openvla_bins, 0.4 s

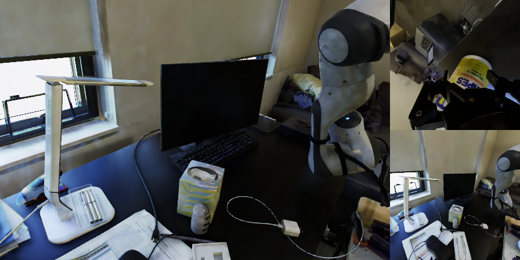R 581 110 956, 42 42 81, -90 32 30, 88. Camera 571, 8 -88 -46

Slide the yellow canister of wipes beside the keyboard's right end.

117 114 155 129 113 120 254
